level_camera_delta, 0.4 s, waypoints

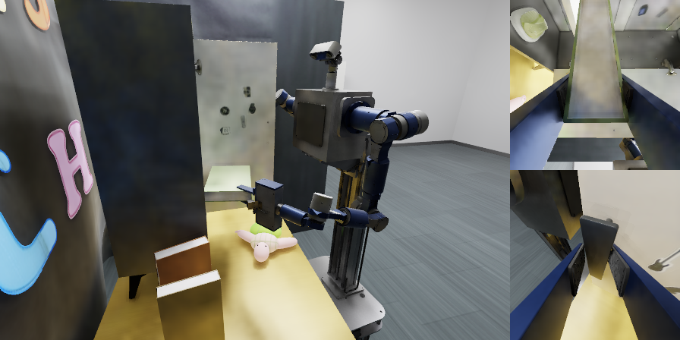R 44 215 1240, 54 55 -64, -76 0 -65, 29. L -49 392 829, -73 0 69, -1 -100 0, 38. Camera 768, 0 34 94, 100 0 0

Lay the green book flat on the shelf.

R501502501500499501494 L395502487499500501493
